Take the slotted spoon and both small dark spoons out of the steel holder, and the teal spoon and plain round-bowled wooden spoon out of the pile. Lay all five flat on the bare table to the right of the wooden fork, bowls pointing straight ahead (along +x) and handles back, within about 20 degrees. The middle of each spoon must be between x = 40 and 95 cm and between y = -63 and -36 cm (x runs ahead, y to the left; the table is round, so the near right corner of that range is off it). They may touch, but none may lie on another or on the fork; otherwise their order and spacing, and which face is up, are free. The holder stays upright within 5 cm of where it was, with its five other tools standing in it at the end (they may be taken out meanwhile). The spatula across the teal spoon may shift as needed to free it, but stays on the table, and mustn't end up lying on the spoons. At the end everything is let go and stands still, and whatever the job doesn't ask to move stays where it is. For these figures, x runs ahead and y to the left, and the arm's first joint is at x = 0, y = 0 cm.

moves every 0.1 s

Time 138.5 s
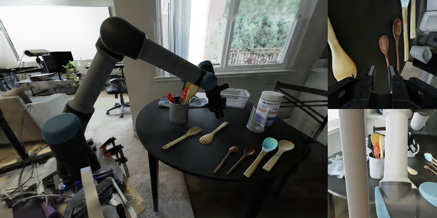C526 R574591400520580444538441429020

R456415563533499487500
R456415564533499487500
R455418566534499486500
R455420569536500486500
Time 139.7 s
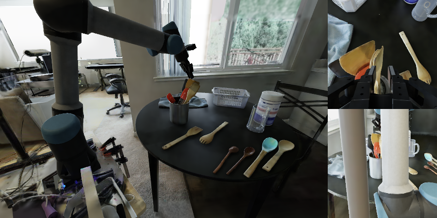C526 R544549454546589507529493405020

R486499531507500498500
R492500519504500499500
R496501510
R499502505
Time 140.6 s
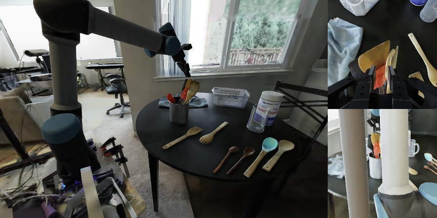C526 R540549461547587513529498404020

hold
hold
hold
hold
R504506503499505499486
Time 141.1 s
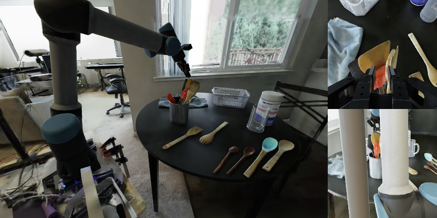C526 R540549462547587512529498404020

R509512507498509499486
R513520510496515498486
R517525513495518498490
R518528511496515498500
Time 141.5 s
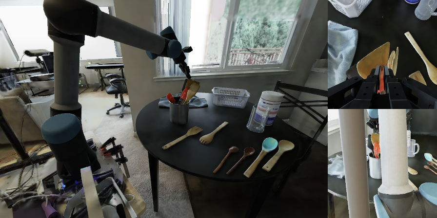C526 R542552463549587507521496402006

R518530509497511499500
R515524503498506499514
R512518497499503499514
R509510486499502500514
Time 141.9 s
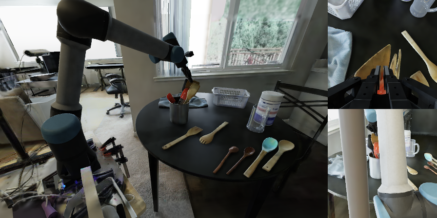C526 R547559465550587500512493401012

R508505476500501500514
R507502467
R506499461
R505497462
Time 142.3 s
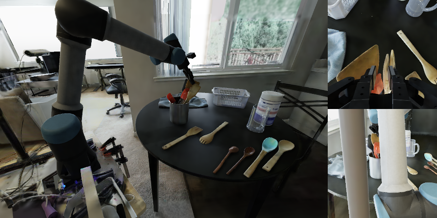C526 R549560458550587500512493401020

R504496465
R501496476504496500500
R499496487508492501500
R497496497515485501500
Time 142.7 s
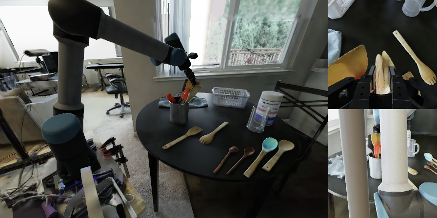C526 R549560452549587502513495401020

R495495503520480502500
R494495506520480502500
R494495506518482502500
R495495504513487501500
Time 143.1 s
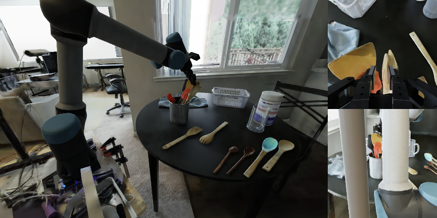C526 R548560454545586525530512405020

R497496502508492500500
R498496500505496500500
R499497499502498500500
R499497499
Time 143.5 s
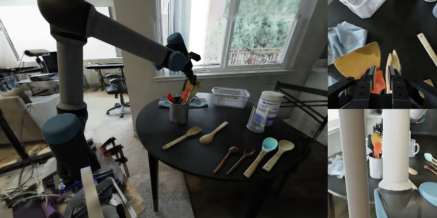C526 R548560454544584531534517408020

R499497499
R499498499
R499498499
hold
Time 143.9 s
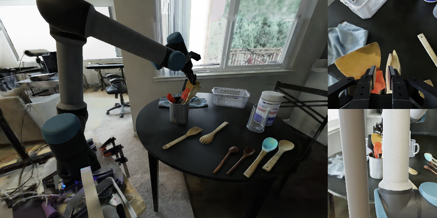C526 R548559454544584532535517408020

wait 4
R500504497503500499500
R500507494506499499500
R501509495507499499500
R503510497506499499500
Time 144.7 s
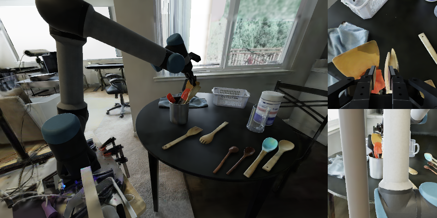C526 R547560453544583535535520408020

R504509498504500500505
R505509499502500500505
R505508497501500500505
R505508494500500500505
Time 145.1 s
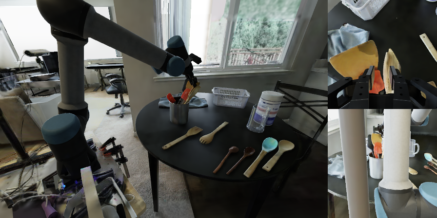C526 R548561452544582537535522409025

R504507496
R503506498
R502506503
R501506508
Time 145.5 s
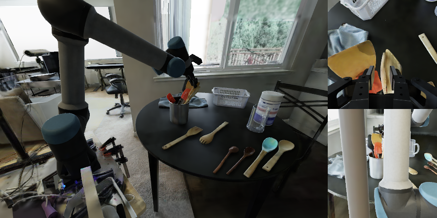C526 R549562451544582537535522409025

R503509510
R504511511
R504510509
R504508506
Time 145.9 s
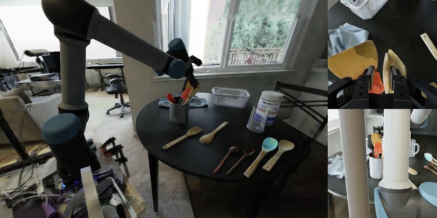C526 R549564453544582537535522409025

R503505503501500500475
R503503501501500500475
R502502501501500500475
R502502501
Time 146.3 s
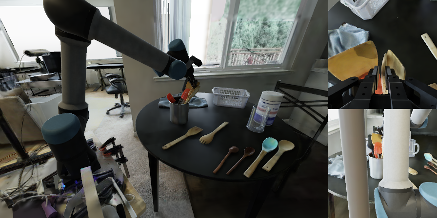C526 R550565454544582537535522409011

R502503501500500500488
R501503500500500500494
R501503500500500500495
R501503500500500500495
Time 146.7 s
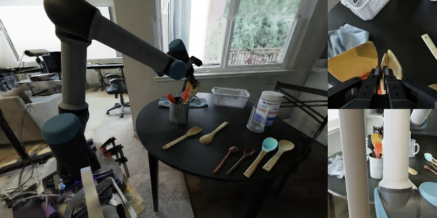C526 R550565454544582537535522409005

R501503500
R500503500
R500502499
R500502499
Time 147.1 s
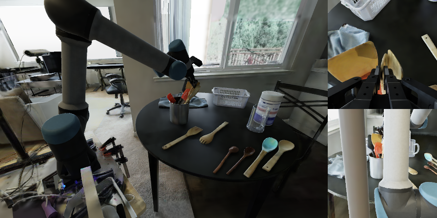C526 R550565454545581537536522409005

R499502499
R499502499
R499502499
R499502499
R499502499
R503492501
R507481503
R512466506
R516452508
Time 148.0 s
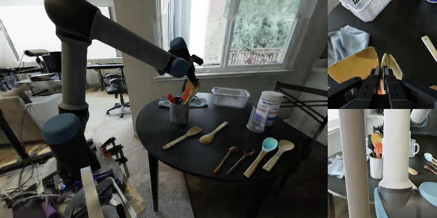C526 R552562455544582537535522409005

R517439508
R516429508
R513416507
R510407506
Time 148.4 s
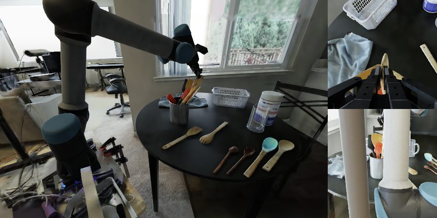C526 R556547456543582537535522409005

R507408505
R505412504
R503427503
R501440502
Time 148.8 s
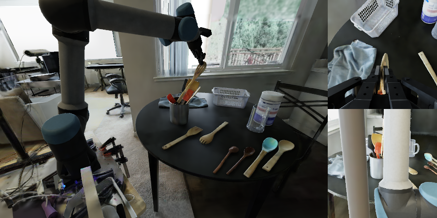C526 R559528457543582537535522409005

R499458502
R498472501
R498482501
R497487501
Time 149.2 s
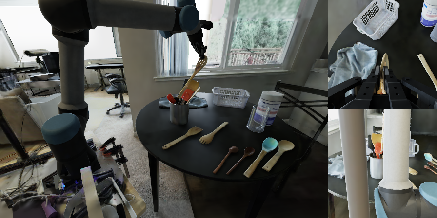C526 R559522457543582537535522409005

R497490501
R497492501
R498493501
R498495500
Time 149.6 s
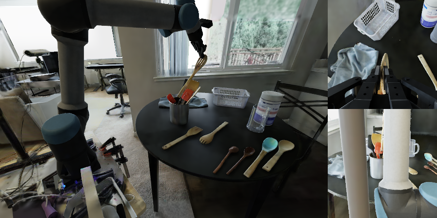C526 R558520457544582537535522409005

R499497500
hold
hold
hold
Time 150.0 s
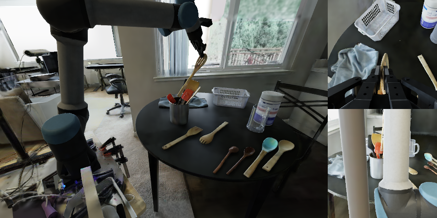C526 R558519457544582537535522409005

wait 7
R505503490497500502495
R509504480495499503495
R519506459489499505495
R527507441485499507495
R536518427480499510495
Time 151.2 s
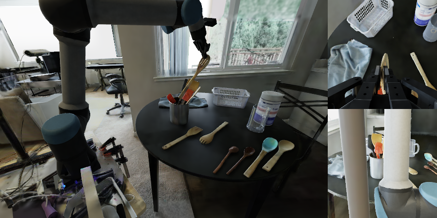C526 R562520449541586531535517408005

R543528419477499511495
R546548424473499513495
R547564431471498514495
R545579443471498514495
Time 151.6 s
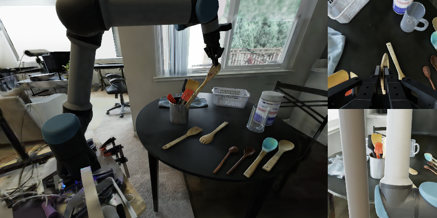C526 R572530431532594512535501406005

R544590453471498514495
R542596461472498514495
R541600466472498514495
R541601469472498514495
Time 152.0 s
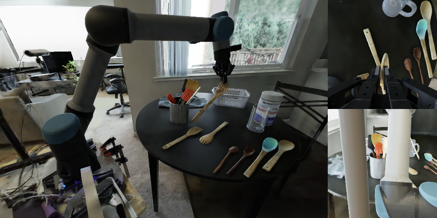C526 R583553421520597490538483409005

R540602470472498514495
R540602471473498513495
R540602472473498513495
R536595474475498512495
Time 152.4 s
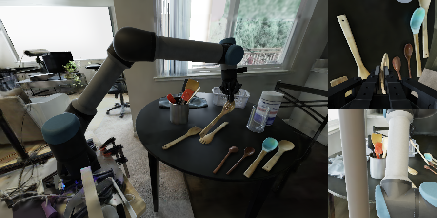C526 R593577414510594468542467415005

R533588477476498512495
R527575481480498510495
R522565485484499508495
R516556488489499505495
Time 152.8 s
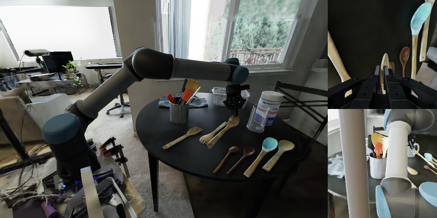C526 R600596408502588452546457422005

R512551491493500503495
R509548493496500502495
R507546495
R506542495
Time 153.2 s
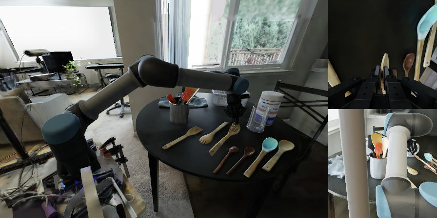C526 R602606407501586449547454424005

R505537496
R503527496
R501519497
R500512498500500500517
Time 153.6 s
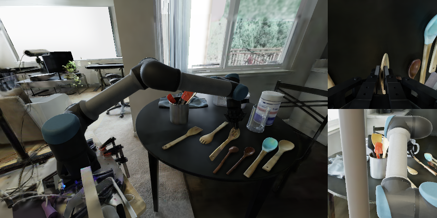C526 R603614406501586448547454425005

R500507498500500500517
R496505503502500502517
R492505507505500505517
R488505512507500507507
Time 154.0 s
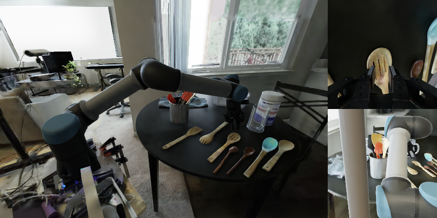C526 R602615407500586450548456424022

R485505515509500509500
R485504515509500509500
R487503514509500508500
R490501511507500506500
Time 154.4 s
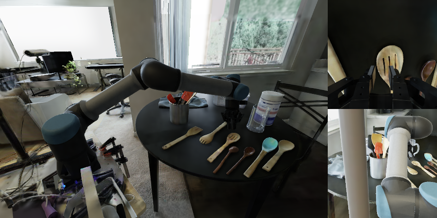C526 R599617410493590456550465421022

R494500507504500504500
R497499504502500502500
R499498502
hold
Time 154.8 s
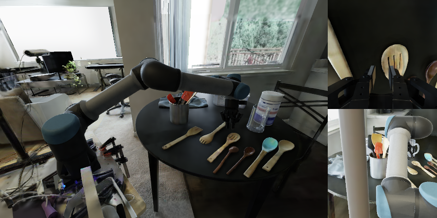C526 R598617411491590458551468420022

hold
hold
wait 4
R500491503
R501481506
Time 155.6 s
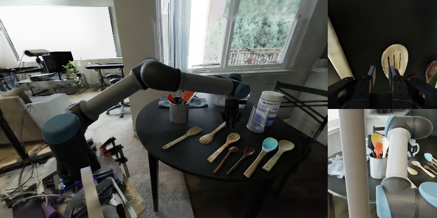C526 R598616412491590458551468420022

R500460509501500500540
R499442512502499500540
R492424507507497499540
R485411502513494498540
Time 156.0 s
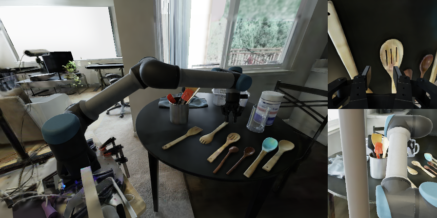C526 R597605414491591460552470420043

R479407496516492498540
R475407490518491498535
R476417489517492498523
R478426488516492497522
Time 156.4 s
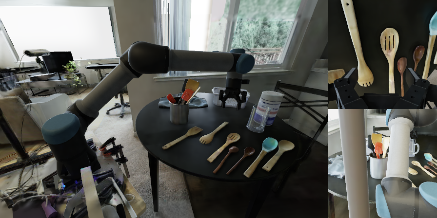C526 R592584412494596473557481420079

R483441490513494498511
R486453492510495498500
R491468494507497498500
R494479496504498499500
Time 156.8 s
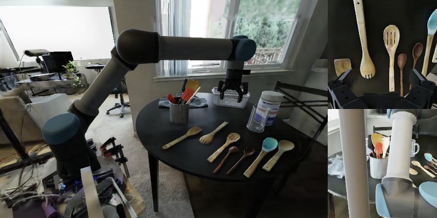C526 R589573410496598481561488421085

R497486498
R498491498
R499493499
R499494499
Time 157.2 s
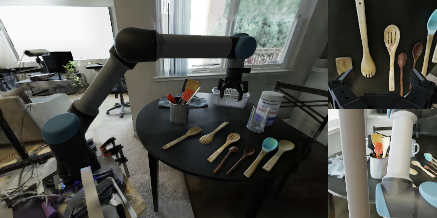C526 R588572410496598483561488422085

R500495499
R500497499
R500498499
hold
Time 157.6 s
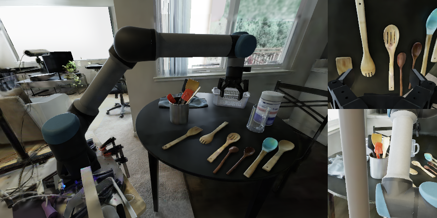C526 R588570410497598483561488422085

hold
hold
hold
hold
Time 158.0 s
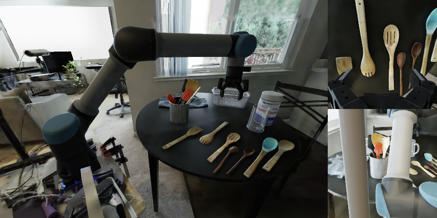C526 R588570410497598483561488422085

hold
hold
hold
hold
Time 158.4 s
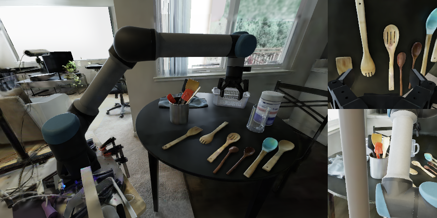C526 R588570410497598483561488422085

hold
hold
hold
hold
